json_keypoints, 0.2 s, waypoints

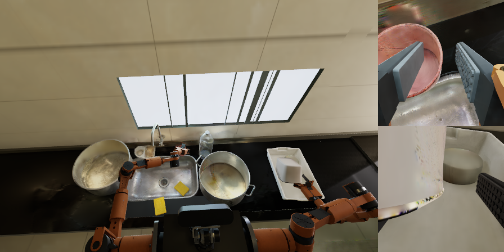R 419 -762 73, 94 1 -34, 4 -100 8, 70. L 702 61 64, 57 -22 -79, -36 -93 0, 35. Camera -63 39 1269, 65 -1 -76, -4 -100 -2
{"right": {"points": [306.3, -763.4, 113.6, 417.3, -717.2, 69.1, 420.8, -807.2, 76.0]}, "left": {"points": [633.0, 87.6, 159.2, 692.1, 35.6, 64.5, 711.6, 86.7, 64.4]}}

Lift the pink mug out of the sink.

{"right": {"points": [306.4, -761.3, 113.7, 417.4, -714.1, 69.0, 420.9, -806.3, 76.2]}, "left": {"points": [635.4, 85.0, 148.8, 693.4, 32.2, 53.7, 713.9, 84.7, 53.7]}}
